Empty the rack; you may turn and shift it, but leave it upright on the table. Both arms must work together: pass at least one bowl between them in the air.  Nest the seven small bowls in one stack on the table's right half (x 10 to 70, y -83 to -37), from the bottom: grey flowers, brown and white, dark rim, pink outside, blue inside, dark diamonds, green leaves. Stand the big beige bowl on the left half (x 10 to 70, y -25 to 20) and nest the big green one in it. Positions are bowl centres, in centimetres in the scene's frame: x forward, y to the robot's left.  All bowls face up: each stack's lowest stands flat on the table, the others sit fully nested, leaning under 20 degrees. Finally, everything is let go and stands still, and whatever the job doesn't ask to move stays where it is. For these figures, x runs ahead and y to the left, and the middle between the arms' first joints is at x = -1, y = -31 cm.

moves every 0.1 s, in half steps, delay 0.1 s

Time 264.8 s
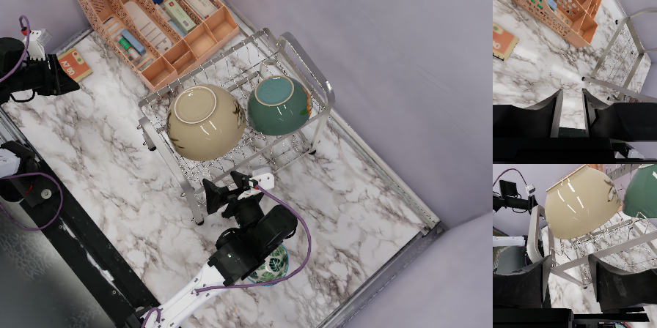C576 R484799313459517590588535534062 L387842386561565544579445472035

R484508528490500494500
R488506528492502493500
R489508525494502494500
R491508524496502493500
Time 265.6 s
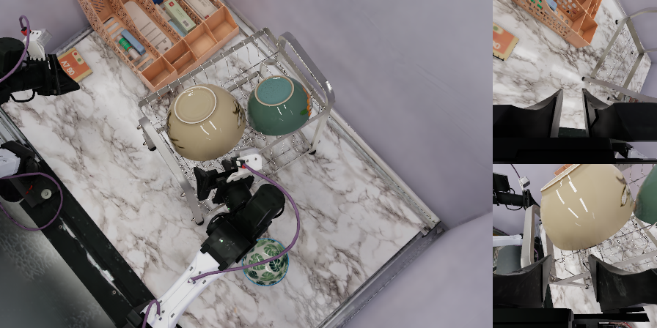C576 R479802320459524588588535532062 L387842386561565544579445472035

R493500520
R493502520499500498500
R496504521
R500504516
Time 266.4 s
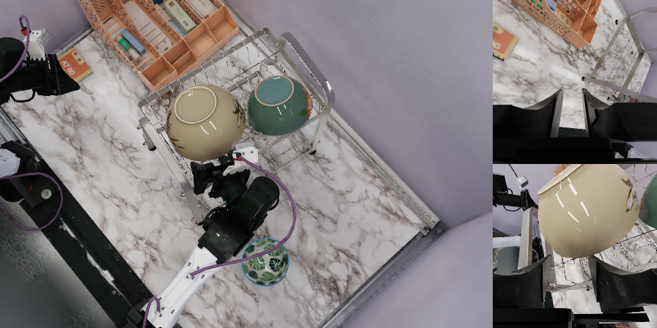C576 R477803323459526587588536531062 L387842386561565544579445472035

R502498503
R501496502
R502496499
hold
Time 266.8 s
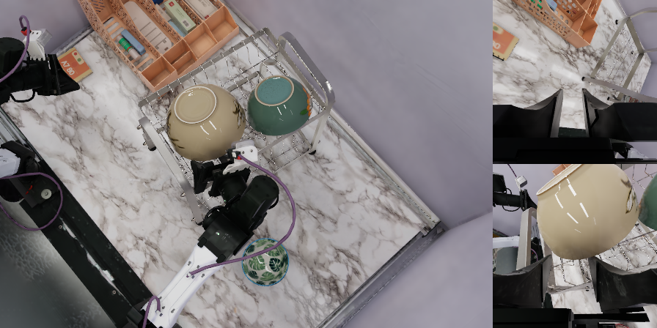C576 R477803324459526587588535531062 L387842386561565544579445472035

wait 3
R500482504507502500500
R502466511513504502500
R502454515517506506500
R499444514521506509500
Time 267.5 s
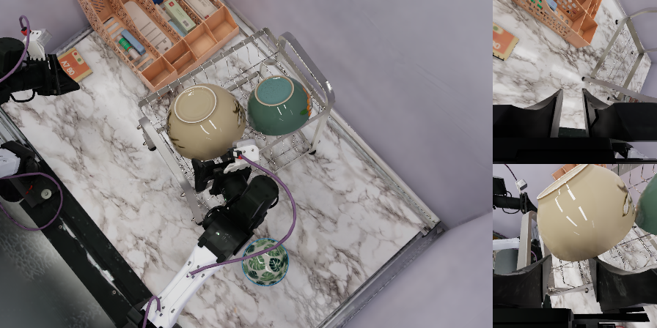C576 R478801325460524589589536530062 L387842386561565544579445472035

R496440514523508519500
R497438515521512527500
R496436514518516536500
R496434514515516542500
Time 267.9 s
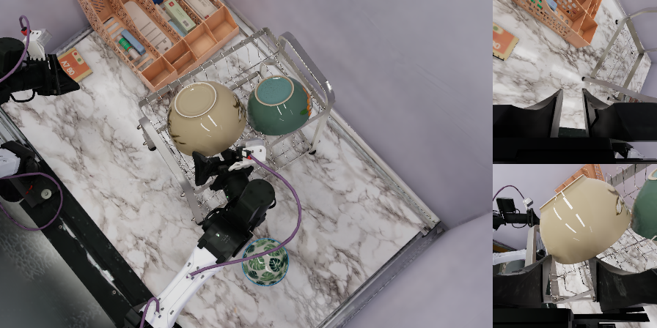C576 R479797328464516592585545526062 L387842386561565544579445472035

R495436512514516545500
R494436510514516548500
R493442508513514550500
R492444507512512553500
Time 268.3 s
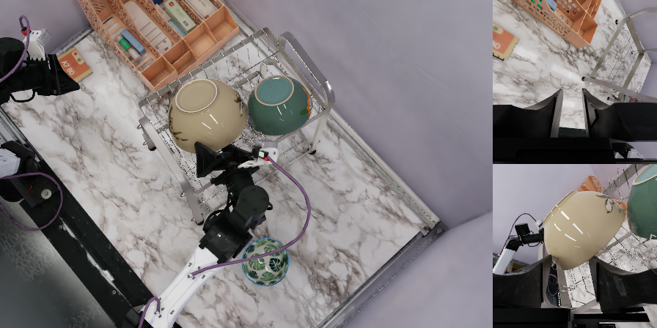C576 R481793330470506595575563520063 L387842386561565544579445472035

R490446503512510553500
R490448503512510553500
R489448502512512553500
R491448501512512553500
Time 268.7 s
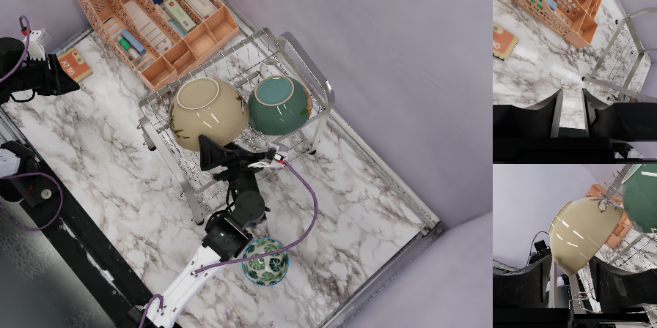C576 R482790332476498597556581516063 L387842386561565544579445472035

R491444501514512552500
R491440501517512553500
R491436501522510550485
R492434498526508549485
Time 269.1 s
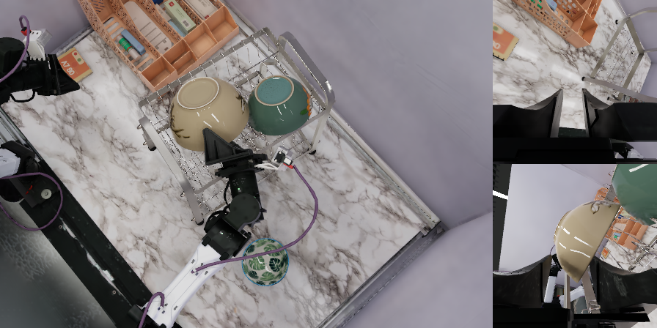C576 R484788335483491598533593514061 L387842386561565544579445472035

R493434495529506550488
R494434494530504552500
R494444497528504553500
R496450498526504552500
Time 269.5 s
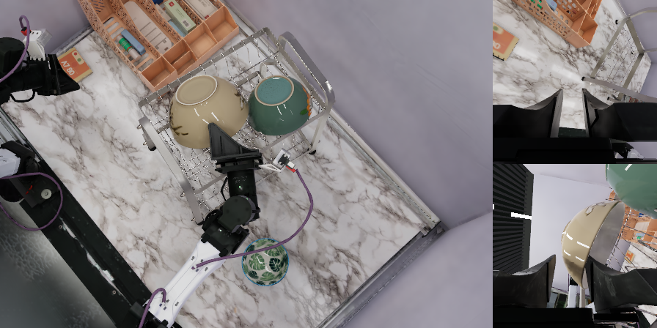C576 R485785336490482598508598519048 L387842386561565544579445472035

R497458495520504539500
R499464491516504523500
R500468488513504511500
R500472488512504505500
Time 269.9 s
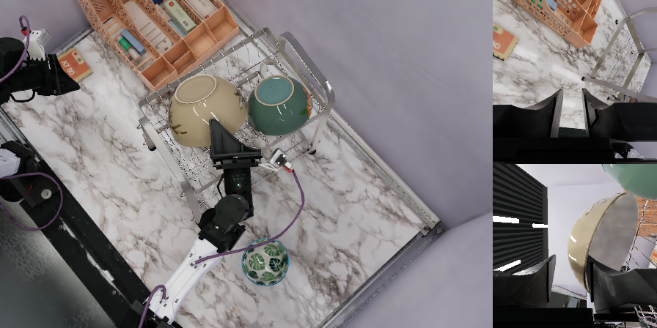C576 R484782338494476597490597523048 L387842386561565544579445472035

R500474488513506502500
R500474488512506500500
R500478488511506498500
R498480489508504498500
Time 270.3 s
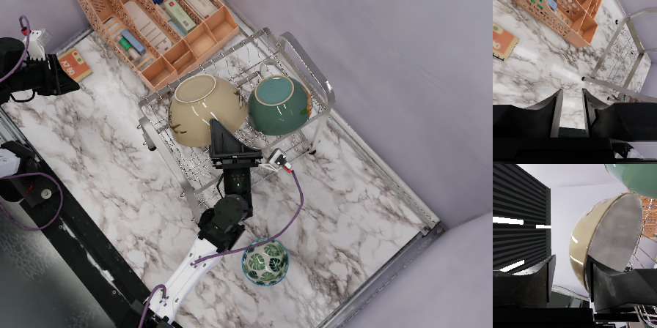C576 R484781338495474596488596526048 L387842386561565544579445472035

R497484490506502499500
R495486491
R495488491
R493490492
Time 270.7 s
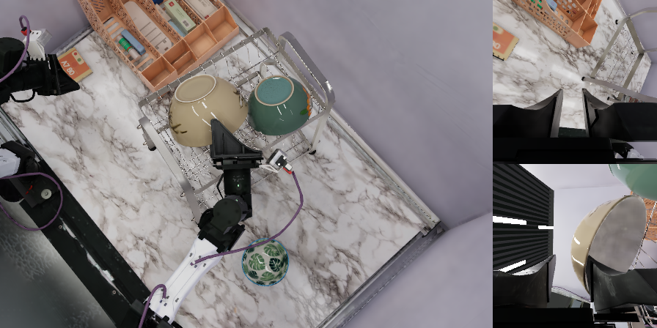C576 R485780337497471596488595528048 L387842386561565544579445472035

R494492494
R495496496
hold
R501504502
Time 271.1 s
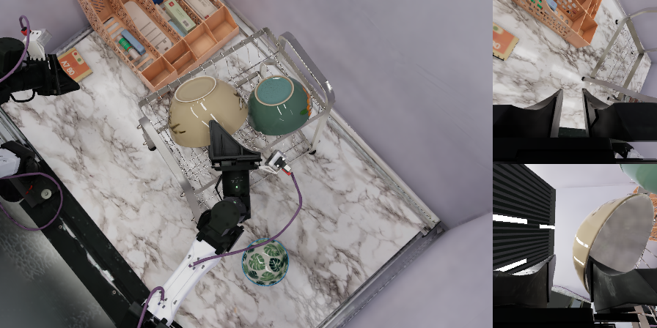C576 R484779336497470595489595529048 L387842386561565544579445472035

R501506502
R501506502
R501506502
R501504502
R501504502
R501504502
R501504502
R498500508502500499460
R495494515504500500460
R495488515506500499464
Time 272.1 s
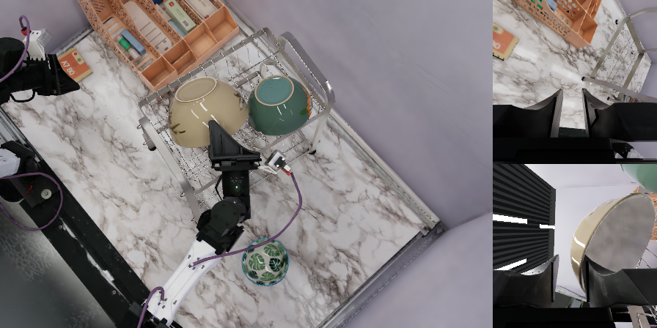C576 R484778336497470595489595530024 L387842386561565544579445472035

R498486513504500500489
R503488512500498500491
R504488511498498501491
R506482510497498502492
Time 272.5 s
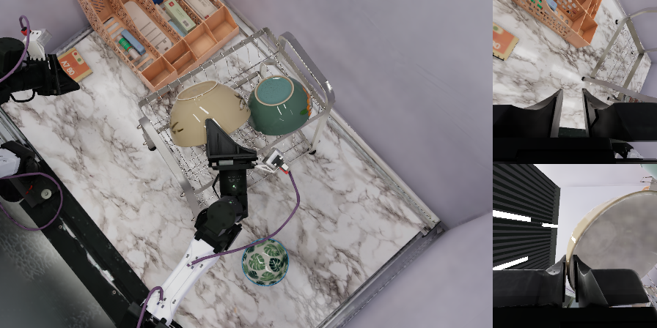C576 R483775336497466594490594534008 L387842386561565544579445472035

R509480511495498503493
R511462507497498502493
R510444501498498501493
R509414492500498500493
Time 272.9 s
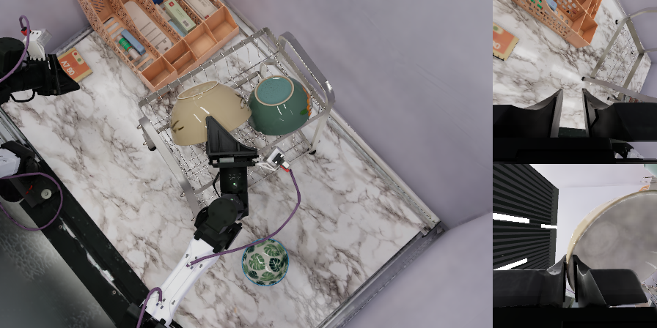C576 R483774337497470595489595530008 L387842386561565544579445472035

R511384482502500496493
R513358471506502494493
R513342462508504493493
R509376467510504494493
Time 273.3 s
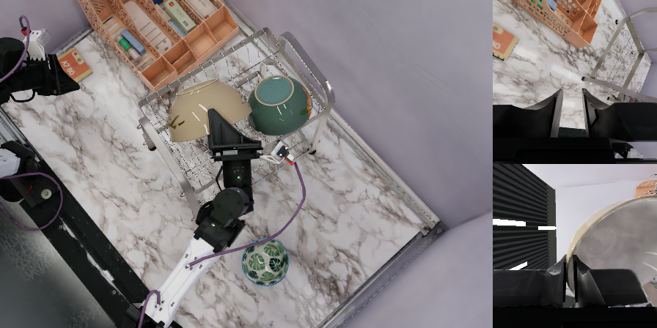C576 R485767338495475597486596524008 L387842386561565544579445472035

R505422476510504497494
R503464489507502500494
R506482499
R506474494509502499494
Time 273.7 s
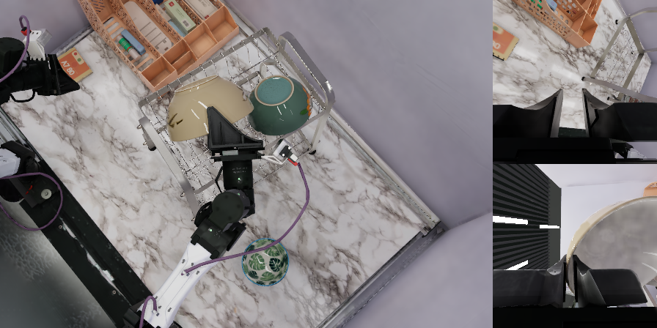C576 R485755335495475597488596524008 L387842386561565544579445472035

R505468493511504496494
R503464489513504495494
R499460487513504495494
R497458483513504495494
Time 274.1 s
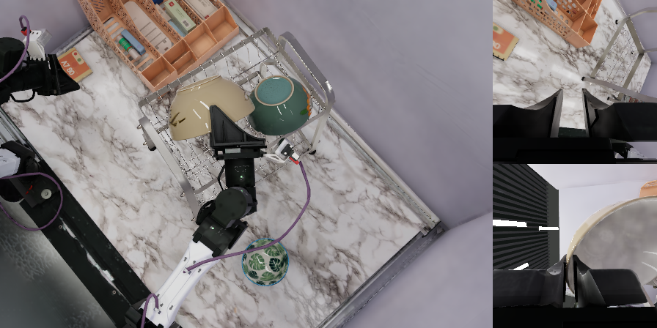C576 R486756336495476597487596523008 L387842386561565544579445472035

R498464485511504496494
R501476490508504498494
R504492495
R505502501
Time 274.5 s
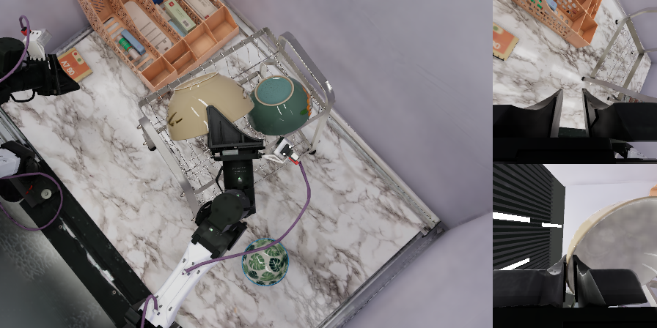C576 R485751334495471596490595529008 L387842386561565544579445472035

R504506502
R504506502
R501506502
R501506502
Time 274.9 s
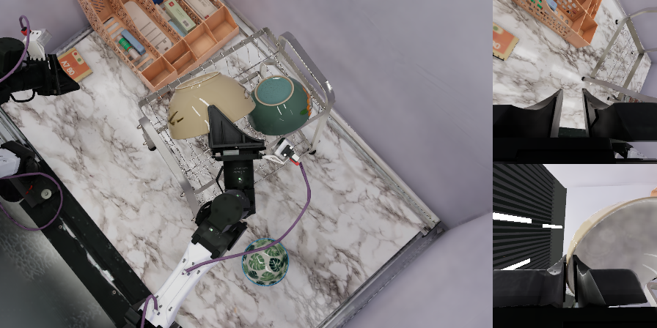C576 R486750334496470595490595529008 L387842386561565544579445472035

R499508503
R499508503
R498506501
R498506501
R498506501
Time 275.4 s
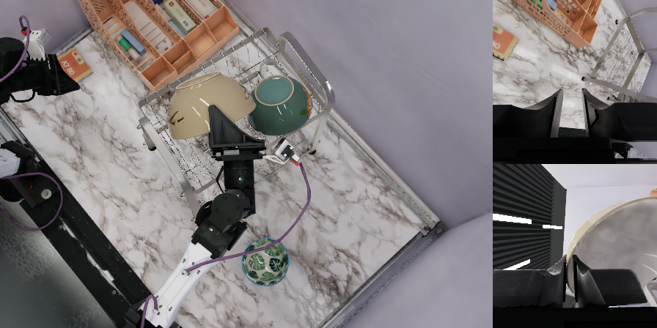C576 R486751334497471596489595529008 L387842386561565544579445472035

hold
hold
hold
R469494502503494489494
R440486505507490480494
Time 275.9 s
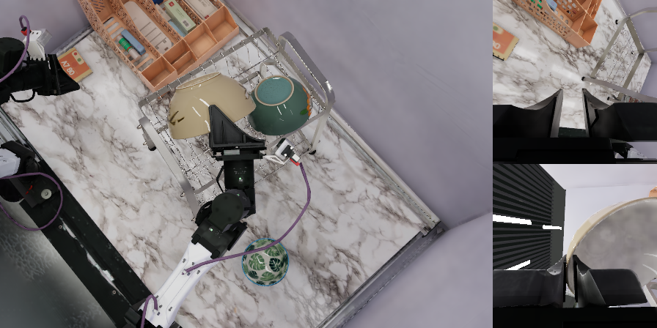C576 R486751334497471596489595528008 L387842386561565544579445472035

R413476506511488471494
R419474503511488475494
R410468497513488471494
R408462489516490468494
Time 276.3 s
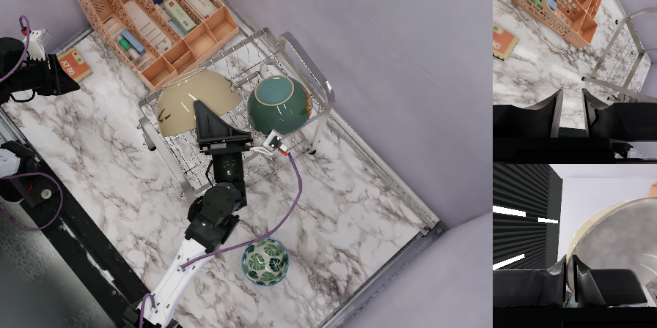C576 R478752337490471595494596528008 L387842386561565544579445472035

R396456484519488461494
R412456480518490467494
R405458479519490466494
R403458476520490463494
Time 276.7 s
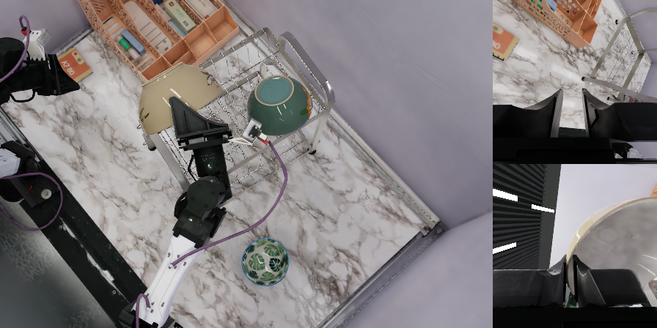C576 R467751339481470594503595531008 L387842386561565544579445472035

R391458476520488458494
R407460475519490466494
R406464474518490464494
R408470473517492462494
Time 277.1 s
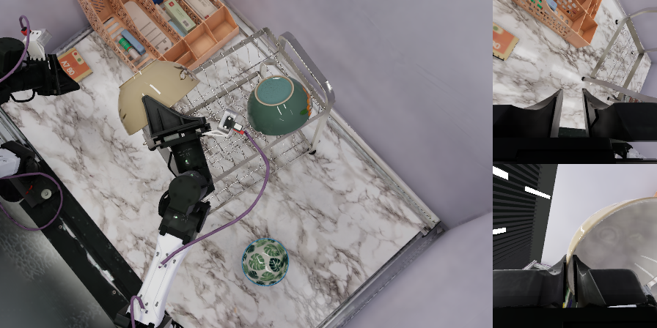C576 R454750340471470591513593535008 L387842386561565544579445472035

R397474474518490459494
R413472474517490465494
R412478472518490464494
R416484470519492461494
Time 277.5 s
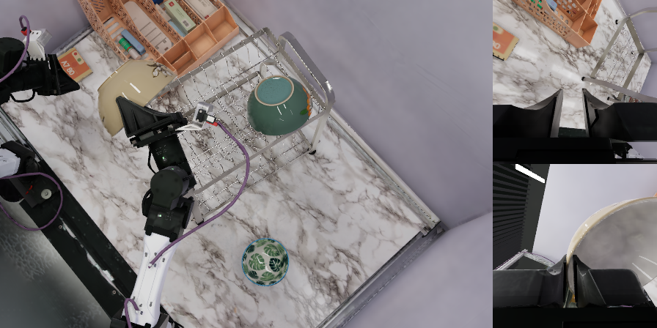C576 R441752340462473589522590537008 L387842386561565544579445472035

R404490470519490457494
R420486470518490464494
R417492469517488462494
R421496467519488461494
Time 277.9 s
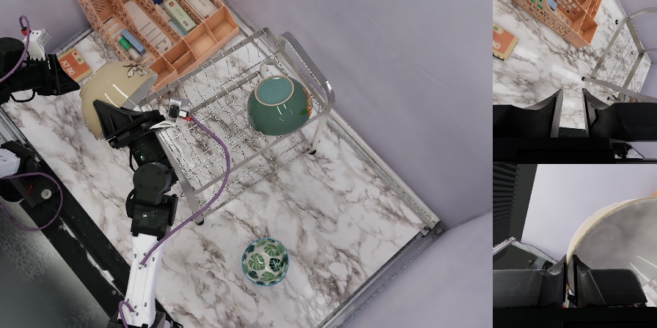C576 R429755340455478586532586539008 L387842386561565544579445472035

R411500466519486457494
R404508463519484454494
R401514461518482452494
R411516462521482453494
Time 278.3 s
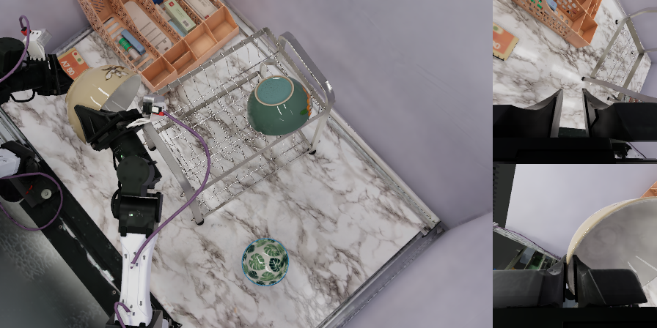C576 R420761340448485584541582540008 L387842386561565544579445472035

R421522463521482453494
R426528464521482453494
R432530466521482453494
R434540467518480452494
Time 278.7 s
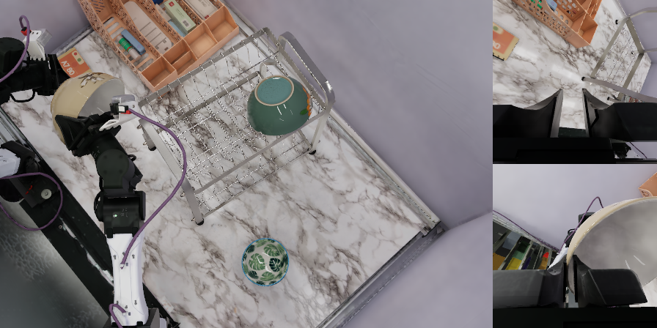C576 R406770338440497580553573543008 L387842386561565544579445472035

R435548468518478452494
R441550470518478455494
R444560472515476454494
R448568475513474455494
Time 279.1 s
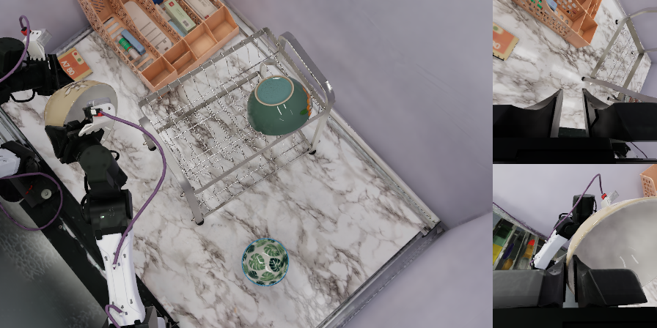C576 R398779336436509576563563546008 L387842386561565544579445472035

R451570475512474456494
R454574476512472456494
R456580477510470457494
R460578479511470459494
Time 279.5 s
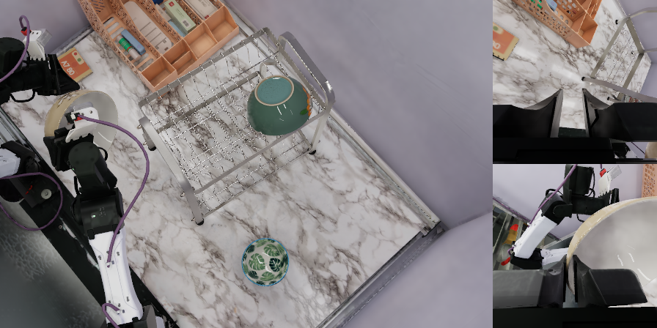C576 R393792334435523572571552548008 L387842386561565544579445472035

R463584480509468460494
R466586481506468459494
R466586481506466462494
R467590482505466460494
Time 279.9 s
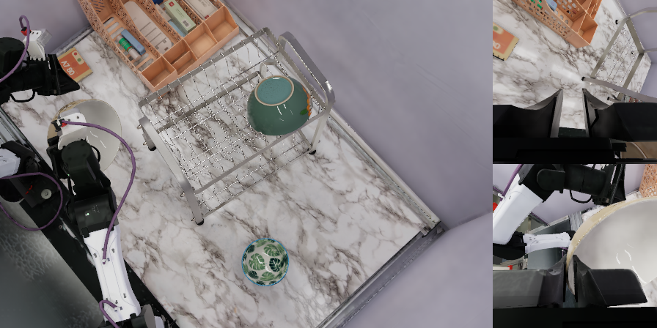C576 R390804331436537567576540551008 L387842386561565544579445472035

R466600485503466461494
R469602486499466463494
R470608488498466462494
R472612488496464461494
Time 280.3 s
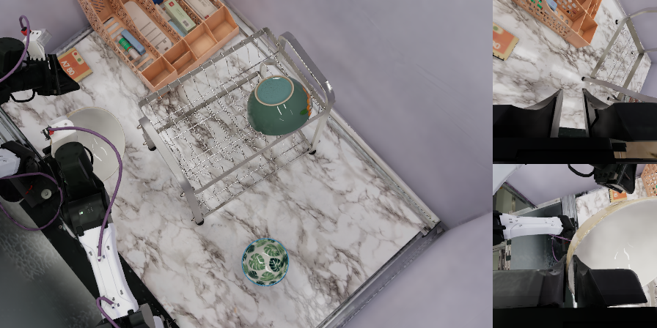C576 R388816328438550561578528556008 L387842386561565544579445472035

R474606487497466463494
R476606486495464464494
R478610483494464462494
R481602483495466464494
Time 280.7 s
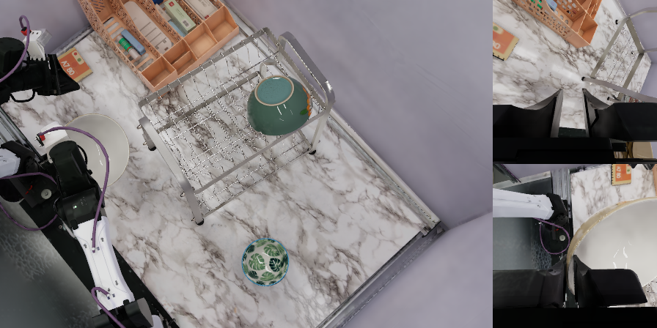C576 R387830326444563554578517561008 L387842386561565544579445472035

R483608482494466462494
R485612479491464461494
R488602479491466464494
R491608477490466462494
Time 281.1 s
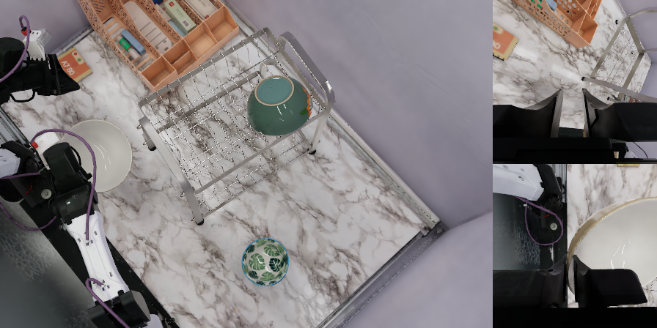C576 R386843325451573548575506566008 L387842386561565544579445472035

R495612475488466459494
R497600474490468462494
R499602475489468460494
R503598473487470461494
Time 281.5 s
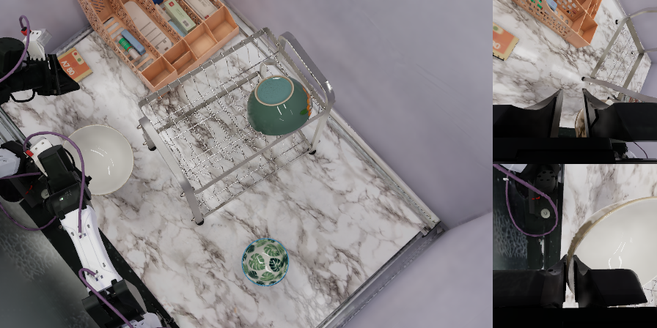C576 R386854323460582542569496572008 L387842386561565544579445472035

R506594474488472463494
R507578475489474469494
R508572474488476472494
R509562479489478474494
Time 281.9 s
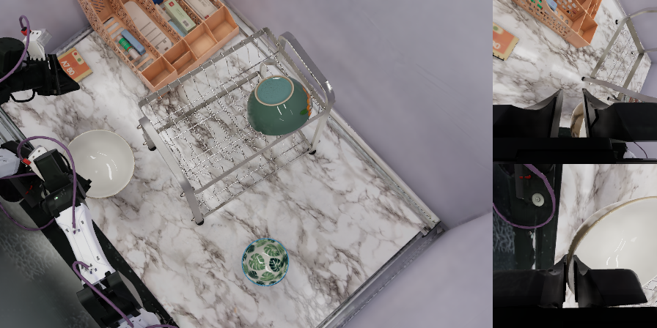C576 R387864321469587538564489576008 L387842386561565544579445472035

R507560480489478474494
R506560478489480477494
R507560475487480478494
R508556477487480478494
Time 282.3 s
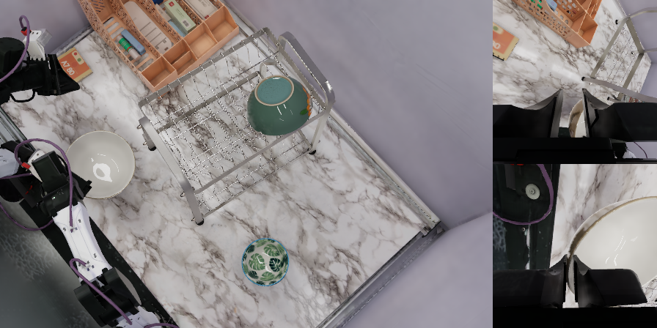C576 R388867321474589537560485578008 L387842386561565544579445472035

R507554480488482479494
R509552479488482479494
R508548477488482479494
R506544478488484484494
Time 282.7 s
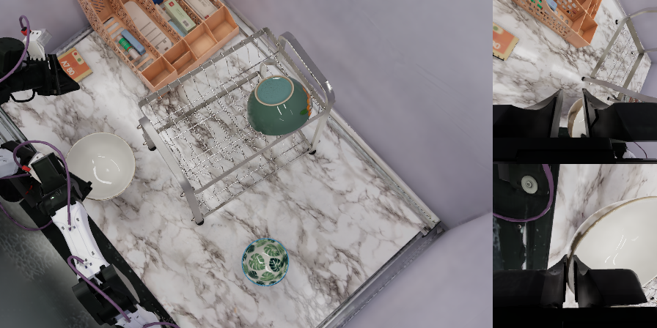C576 R388870320478591536558483580008 L387842386561565544579445472035

R505540481489484485494
R507536480487486486494
R507536480487486486494
R505536481487486486494
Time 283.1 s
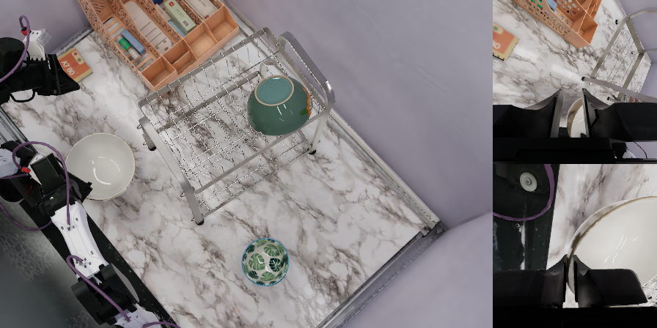C576 R388871320479591536557482580008 L387842386561565544579445472035

R505534481487486486494
R505532481488488488494
R505520481491492492494
R507506484493496495494
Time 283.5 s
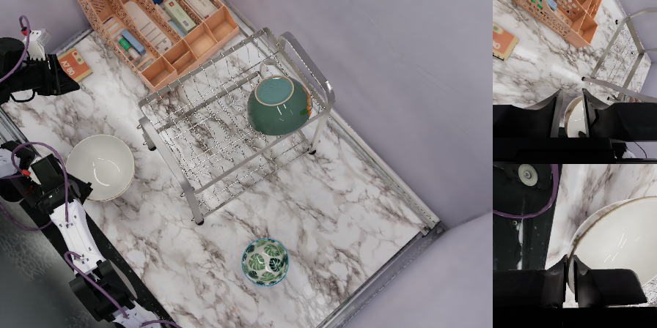C576 R388875319481593532552482583008 L387842386561565544579445472035

R506500490
R505498493
R502498496
hold
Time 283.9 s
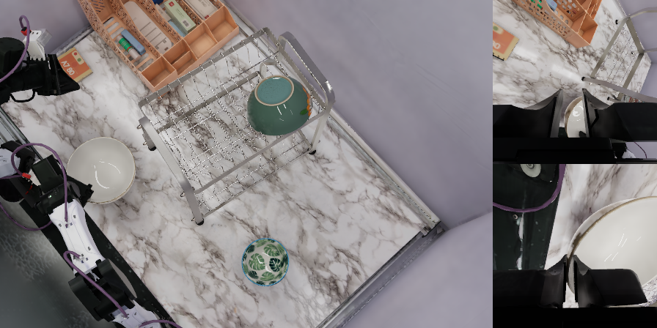C576 R389876317482594529550483585008 L387842386561565544579445472035

hold
R498496501
R498496501
R498496501
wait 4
R497512506503500501494
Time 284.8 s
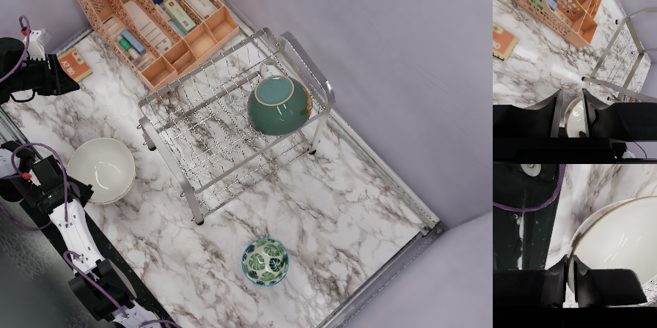C576 R389876317483594529551483585008 L387842386561565544579445472035

R495526507505500501494
R496526509
R495534507504500500494
R496530509
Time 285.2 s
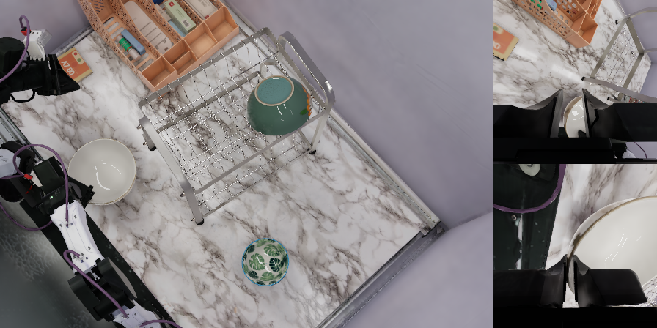C576 R389878317483594529551483584008 L387842386561565544579445472035

R494532513506500499494
R494528510505500497494
R498528508
R499530505
